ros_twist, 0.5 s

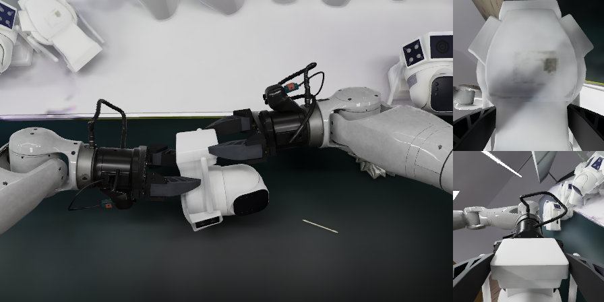R 371 23 180, -15 99 2, 69 12 -71, 76. L 330 61 144, -2 -98 -18, 71 12 -70, 76. Camera 144 1 836, 31 0 -95, 0 -100 0

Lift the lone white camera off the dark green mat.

right_twist: {linear: {x: 0.000, y: 0.000, z: 0.000}, angular: {x: 0.00, y: 0.00, z: 0.00}}
right_gripper: {position: 0.035}
left_twist: {linear: {x: -0.001, y: -0.015, z: -0.003}, angular: {x: 0.00, y: 0.00, z: 0.00}}
left_gripper: {position: 0.076}
